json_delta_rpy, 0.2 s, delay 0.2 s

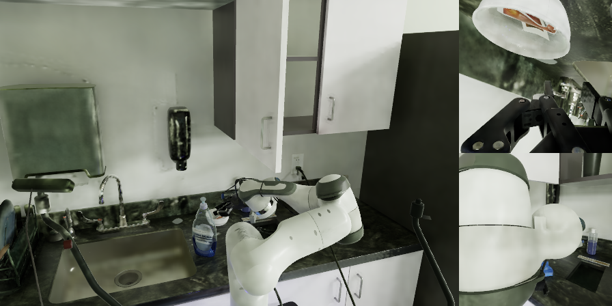R 615 -138 104, 61 59 -53, -77 59 -24, 36. Camera -717 366 818, 88 -38 -29, -39 -92 0

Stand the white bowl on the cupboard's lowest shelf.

{"arm": {"position": {"x": 0.0, "y": -0.6, "z": -0.3}, "rotation": {"roll": -0.3, "pitch": 0.2, "yaw": 0.0}}}
